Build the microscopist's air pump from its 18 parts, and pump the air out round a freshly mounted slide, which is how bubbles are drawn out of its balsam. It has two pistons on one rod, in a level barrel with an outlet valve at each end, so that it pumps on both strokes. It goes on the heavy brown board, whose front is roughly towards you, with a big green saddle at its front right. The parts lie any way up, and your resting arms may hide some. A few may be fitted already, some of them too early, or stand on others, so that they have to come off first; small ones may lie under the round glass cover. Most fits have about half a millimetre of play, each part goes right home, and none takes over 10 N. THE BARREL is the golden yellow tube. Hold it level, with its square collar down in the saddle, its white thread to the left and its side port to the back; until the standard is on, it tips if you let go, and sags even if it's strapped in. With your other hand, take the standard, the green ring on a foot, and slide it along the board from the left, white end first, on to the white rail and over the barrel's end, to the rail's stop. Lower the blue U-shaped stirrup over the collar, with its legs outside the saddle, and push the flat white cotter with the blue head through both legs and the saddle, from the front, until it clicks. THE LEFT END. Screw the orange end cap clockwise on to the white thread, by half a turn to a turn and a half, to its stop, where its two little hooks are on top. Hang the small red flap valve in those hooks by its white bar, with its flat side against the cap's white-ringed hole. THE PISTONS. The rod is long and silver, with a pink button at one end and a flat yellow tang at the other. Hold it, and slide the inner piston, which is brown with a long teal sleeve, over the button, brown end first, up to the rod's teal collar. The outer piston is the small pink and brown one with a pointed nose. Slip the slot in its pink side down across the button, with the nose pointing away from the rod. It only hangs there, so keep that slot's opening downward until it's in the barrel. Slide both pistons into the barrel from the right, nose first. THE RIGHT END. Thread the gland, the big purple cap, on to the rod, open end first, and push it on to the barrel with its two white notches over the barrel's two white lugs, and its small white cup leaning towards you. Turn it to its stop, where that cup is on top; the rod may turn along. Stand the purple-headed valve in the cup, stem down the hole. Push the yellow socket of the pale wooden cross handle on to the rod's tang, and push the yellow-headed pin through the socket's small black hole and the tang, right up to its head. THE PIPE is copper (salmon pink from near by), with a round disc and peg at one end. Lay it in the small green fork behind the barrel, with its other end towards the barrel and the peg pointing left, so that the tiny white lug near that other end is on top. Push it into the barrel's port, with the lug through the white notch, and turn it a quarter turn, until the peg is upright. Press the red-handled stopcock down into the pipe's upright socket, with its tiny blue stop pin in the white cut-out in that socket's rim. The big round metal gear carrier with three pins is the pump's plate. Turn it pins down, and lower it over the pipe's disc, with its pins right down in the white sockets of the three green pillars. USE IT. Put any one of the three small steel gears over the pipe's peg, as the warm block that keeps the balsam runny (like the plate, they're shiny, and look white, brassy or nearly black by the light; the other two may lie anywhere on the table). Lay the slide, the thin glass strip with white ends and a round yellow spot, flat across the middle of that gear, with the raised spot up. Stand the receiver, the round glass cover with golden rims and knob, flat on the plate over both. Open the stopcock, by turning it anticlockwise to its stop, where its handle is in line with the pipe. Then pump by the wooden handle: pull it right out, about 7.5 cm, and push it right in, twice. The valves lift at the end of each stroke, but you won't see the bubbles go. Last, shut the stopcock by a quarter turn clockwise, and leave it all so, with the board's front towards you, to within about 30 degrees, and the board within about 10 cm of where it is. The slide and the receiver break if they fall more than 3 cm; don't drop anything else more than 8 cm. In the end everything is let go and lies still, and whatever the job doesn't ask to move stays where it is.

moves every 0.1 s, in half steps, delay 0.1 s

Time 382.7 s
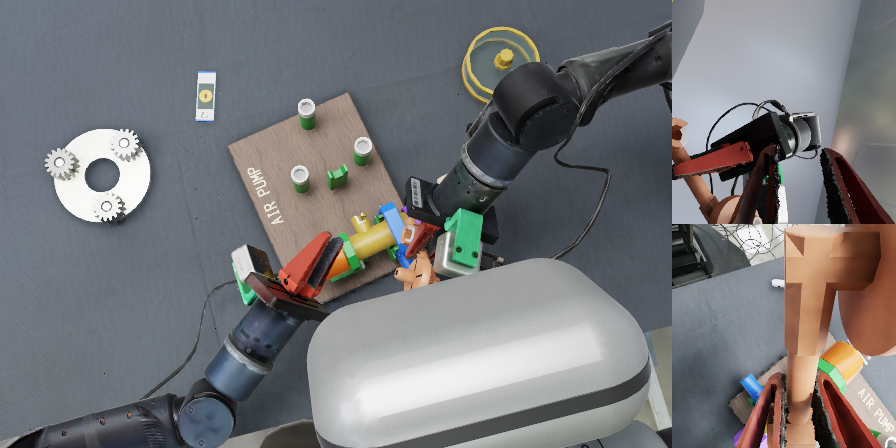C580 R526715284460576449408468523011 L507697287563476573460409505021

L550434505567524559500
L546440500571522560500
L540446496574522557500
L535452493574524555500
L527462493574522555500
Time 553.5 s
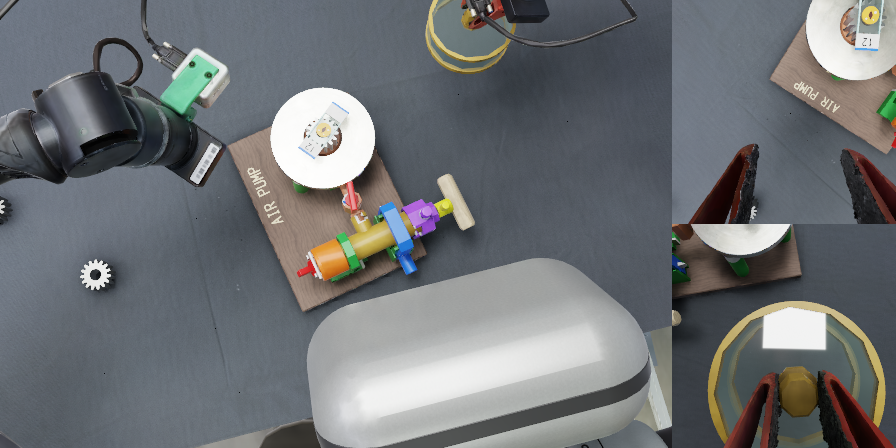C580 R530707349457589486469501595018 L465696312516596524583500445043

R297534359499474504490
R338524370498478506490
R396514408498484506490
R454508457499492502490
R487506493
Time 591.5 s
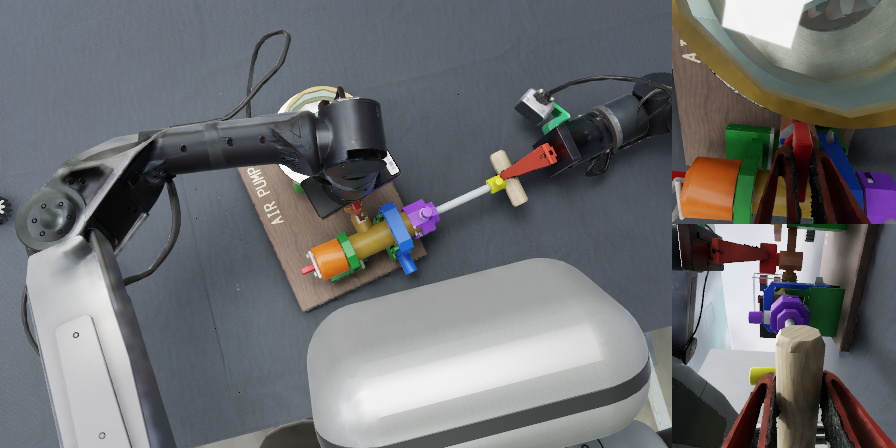C580 R557740313410501457498600506020 L508733305501600500586499551007

R468500481
R464500480
R464500480
R462500480
R462500480
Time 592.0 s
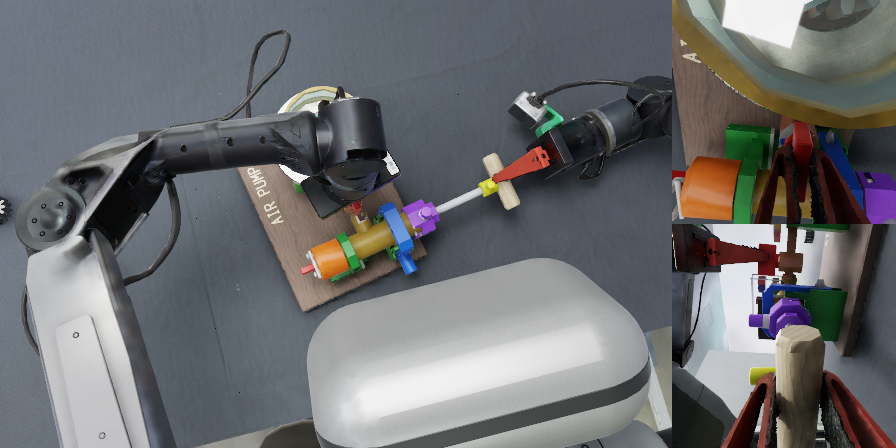C580 R554740311410502457499600507020 L508733305501600500586499551007

R461500477
R459500477
R459500477
R459500477
R461500477
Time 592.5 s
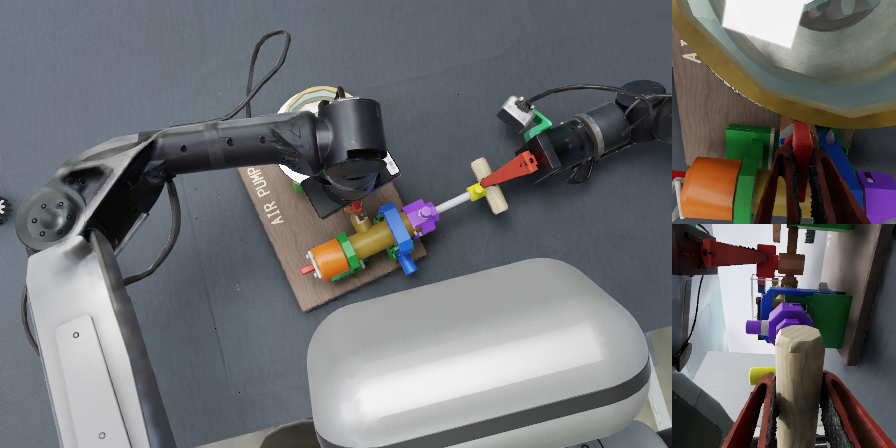C580 R550740310410502457499600507020 L508733305501600500586499551007

R461500475
R461500475
R462500478
R464500478
R464500478
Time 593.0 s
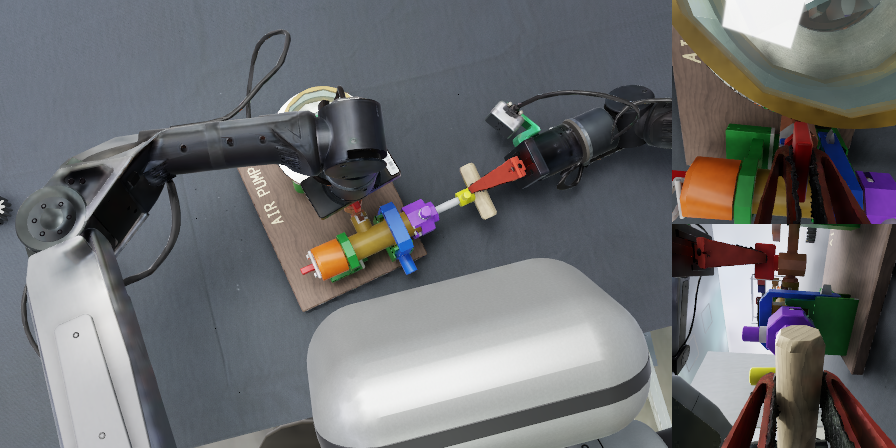C580 R546740308410502457499600507020 L508733305501600500586499551007

R466500479
R468500479
R470500482
R470500482
R470500482
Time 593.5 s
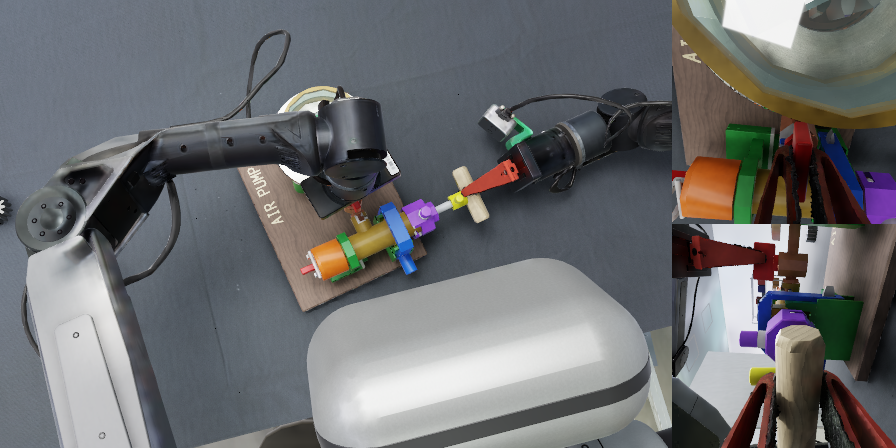C580 R544740307410501457499600506020 L508733305501600500586499551007

R470500480
R470500482
R472500482
R472500482
R474500483
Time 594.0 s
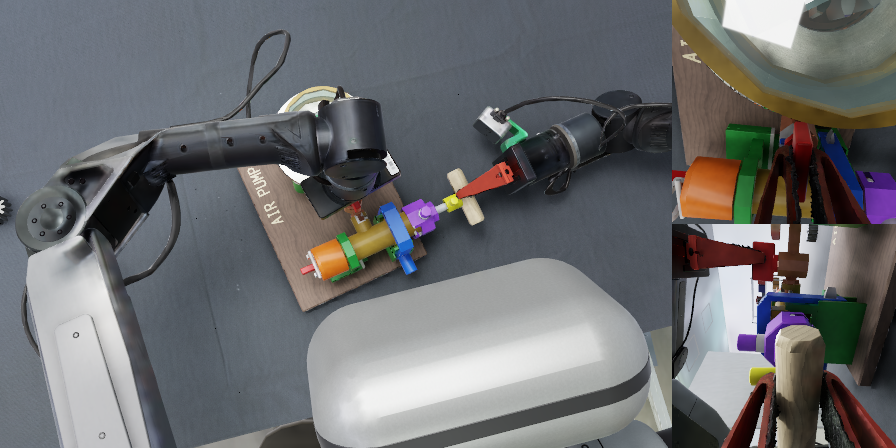C580 R543740306410501457498600506020 L508733305501600500586499551007

R472500482
R472500482
R472500482
R474500483
R474500483
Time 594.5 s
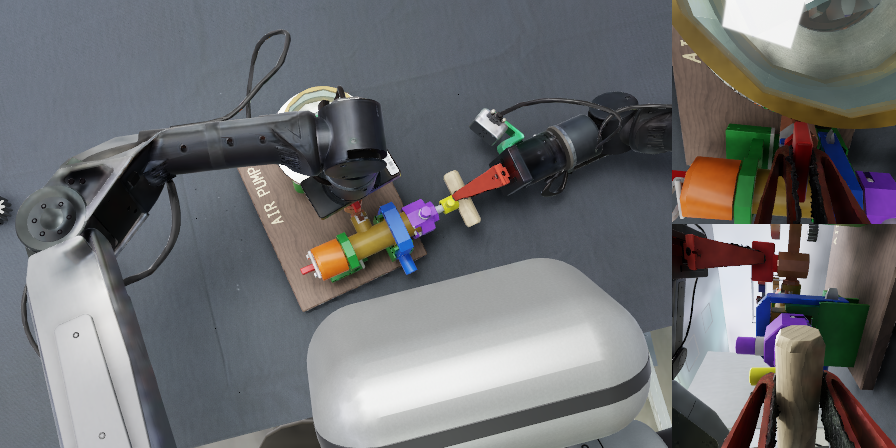C580 R541740305410501457498600506020 L508733305501600500586499551007

R474500483
R472500482
R472500482
R475498483
R477500484
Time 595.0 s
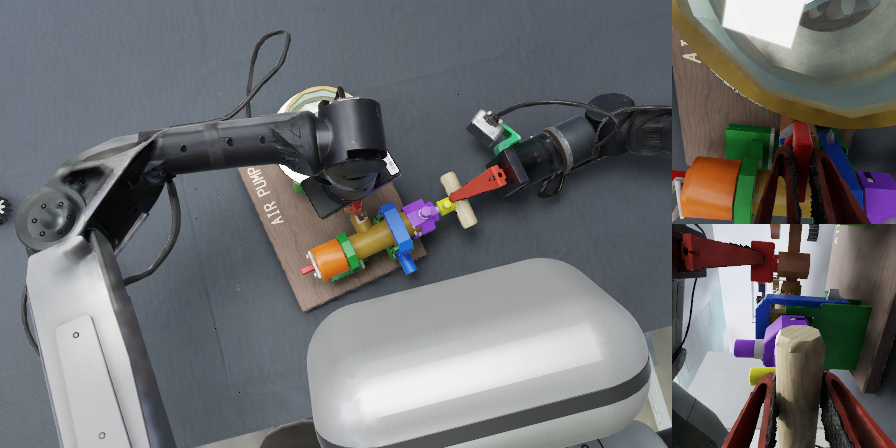C580 R540740305410501457498600506020 L508733305501600500586499551007

R477500484
R479500486
R479500486
R483500487
R486498490
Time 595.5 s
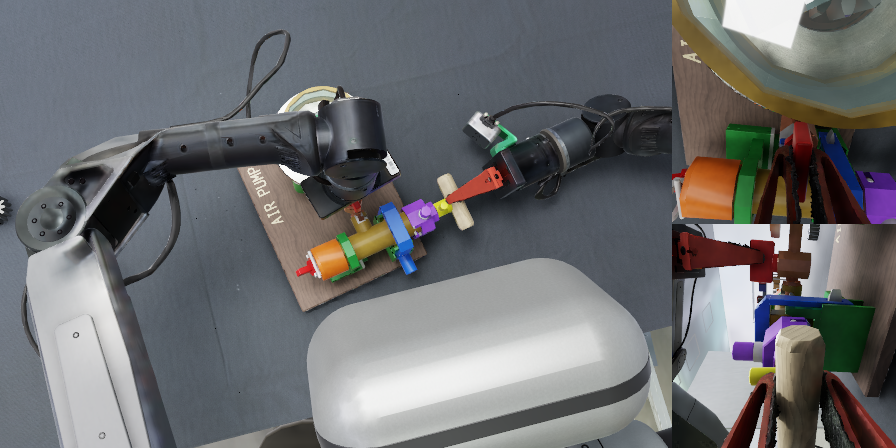C580 R539740304410501456498600506020 L508733305501600500586499551007

R488498491
R488500491
R489500493
R491500494
R493500494
R495500497500500500490
R495500497
R495500497
R495500497
R495500497
R495500497
R495500497
R495500497
R495500497
R495500497
R495500497500500500540
R495500497500500500540
R499498496499498502540
R502496501499500502521
R501496502500500500507
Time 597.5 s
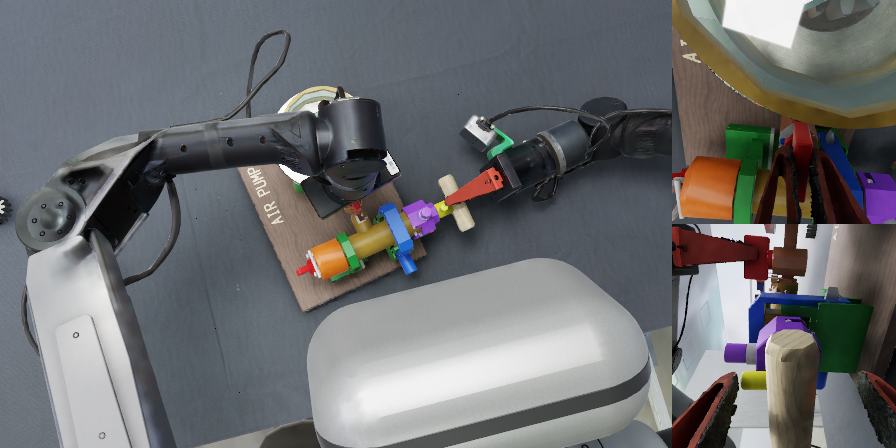C580 R538741303410501456498600506066 L508733305501600500586499551007

R505500503
R505500503
R505500505
R514500510
R523502514
R526502517
R526500519
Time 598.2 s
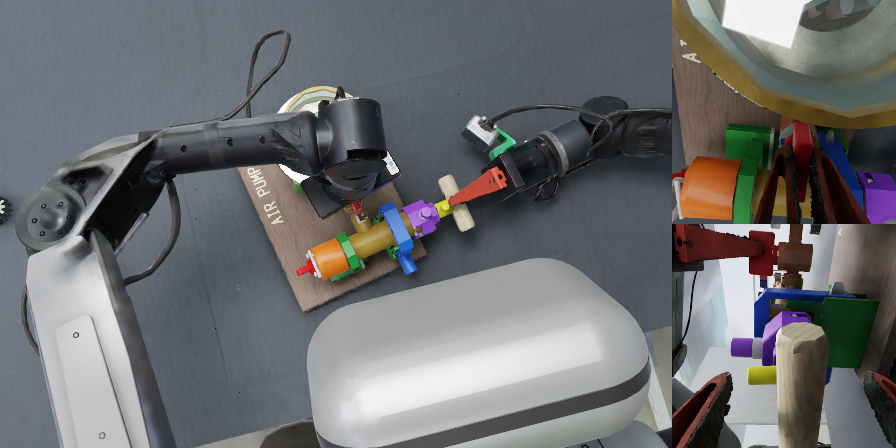C580 R541741304411501455498600506067 L508733305501600500586499551007

R525498517
R523500516
R519500515502504501500
R515500512
R520474511
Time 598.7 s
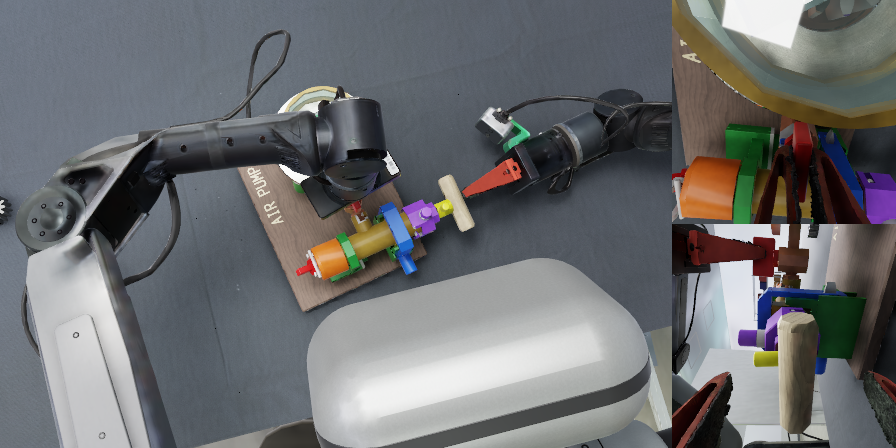C580 R544740306410501456498600506067 L508733305501600500586499551007

R525450515499500498500
R521460514
R511484511
R503498503
hold
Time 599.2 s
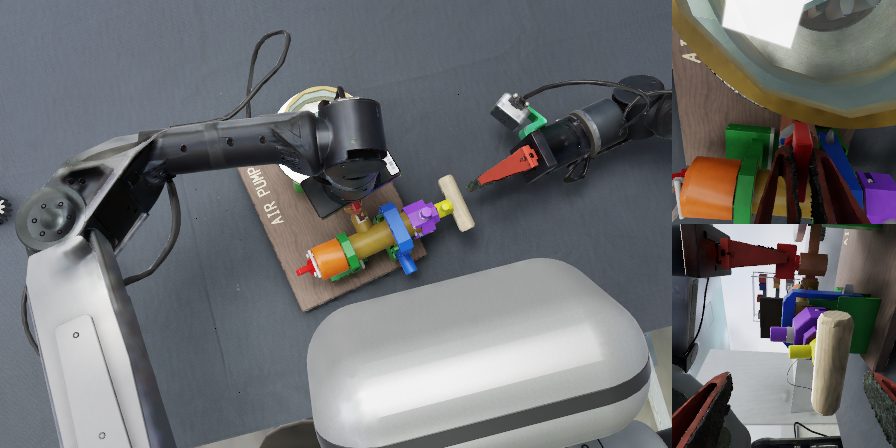C580 R548734309410501456499600506067 L508733305501600500586499551007

hold
L500502500502514499494
L500502500505528495494
L500502500503534497494
L498502501501534498494
L499502502500534500494
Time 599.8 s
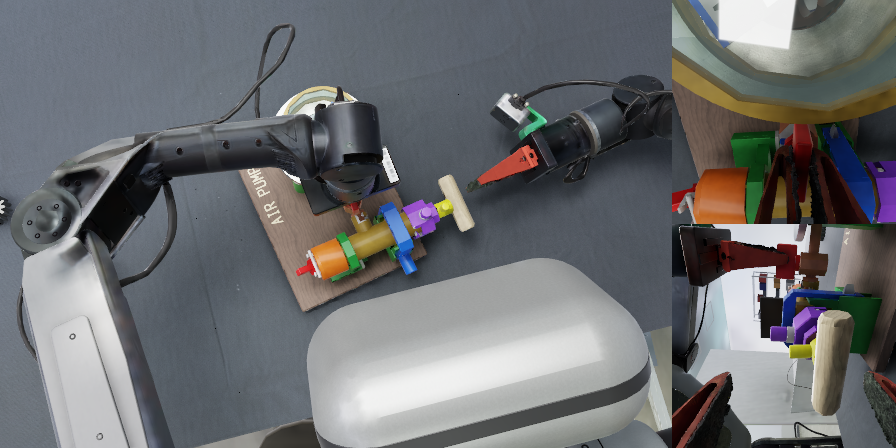C580 R548734309410501456499600506067 L508733305503600502596497529007

L499500502500534500494
L499500504502534501494
L499500504502534501494
L499498504502536501494
L499498504502536501494
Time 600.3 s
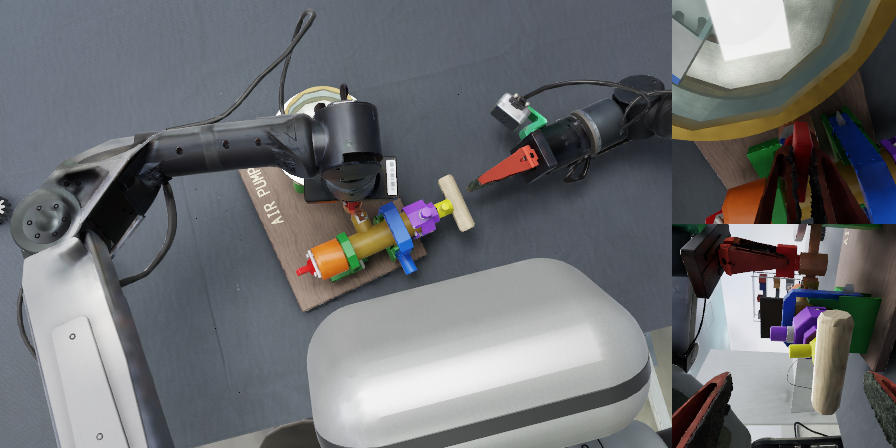C580 R548734309410501456499600506067 L508733305503600501600497497007

L499498504502534501494
L499498504502534501494
L499498504502534501494
L499498504502536501494
L499498504499536502494
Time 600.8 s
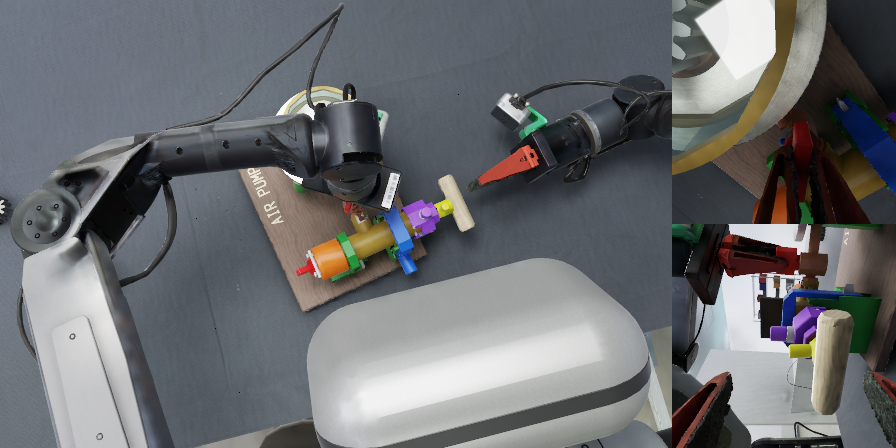C580 R548734309410501456499600506067 L508733305504600501594497465007

L499498504499534502494
L501498504502534501494
L501498502502536501494
L498498501502536501494
L498498501501536502494
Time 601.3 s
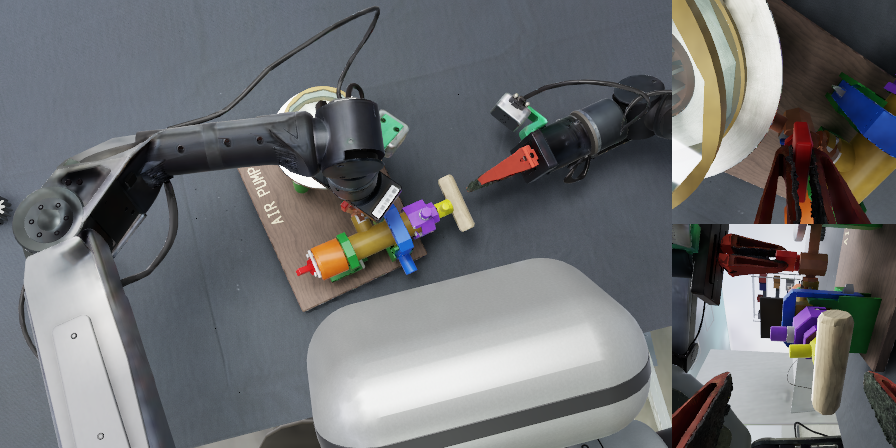C580 R548734309410501456499600506067 L508733305504600500578497437007

L497498503501530502494
L499496502502524501494
L499498502502522501494
L498498501501522502494
L497498503501520502494
